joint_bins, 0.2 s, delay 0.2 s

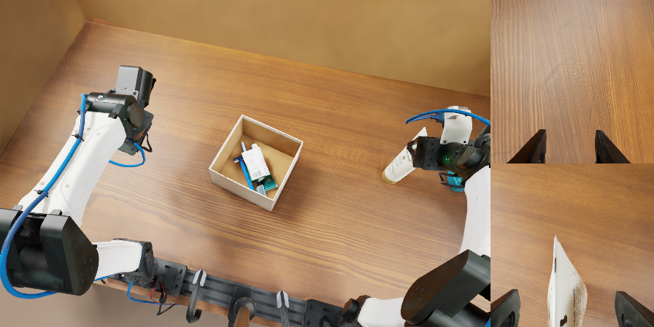R joints -19 92 74 -38 -21 -26, 409 -332 186, 61 15 -78, 23 -97 -1, 63. L joints 7 78 63 -57 -24 -73, 281 351 169, 23 43 -87, 97 -13 19, 34. Camera -19 -14 832, 40 11 -91, 25 -97 0

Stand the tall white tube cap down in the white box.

128 128 128 128 128 128 147 128 128 128 128 128 128 92
